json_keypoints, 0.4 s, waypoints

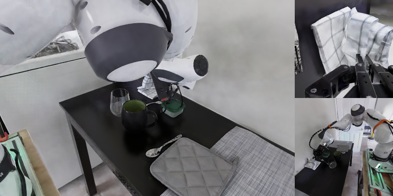R 685 157 90, 25 80 -54, 3 55 83, 9. Camera 103 -429 507, 56 64 -54, 76 -65 2
{"arm": {"points": [654.9, 60.4, 155.0, 684.6, 148.8, 78.0, 685.6, 164.8, 102.3]}}

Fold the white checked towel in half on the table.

{"arm": {"points": [655.5, 47.4, 149.7, 683.0, 138.1, 75.3, 683.4, 149.5, 92.2]}}
